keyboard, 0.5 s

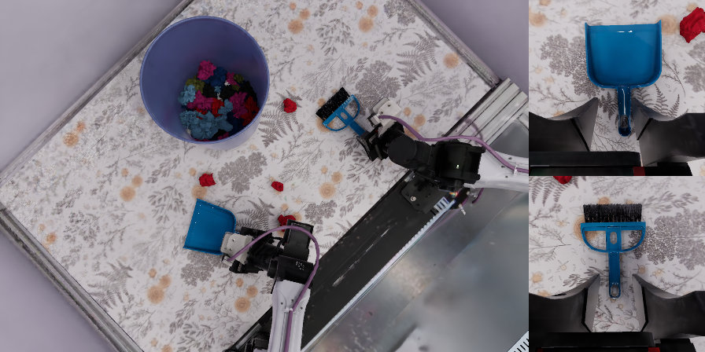R 250 928 150, -53 62 57, 73 0 68, 48. L -62 928 -127, -79 59 19, 27 5 96, 49. Camera 970, 0 100 4, 100 0 0

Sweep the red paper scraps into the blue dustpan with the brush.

R> d1 f16 x48 L> f8 w9 i2 j1 x48
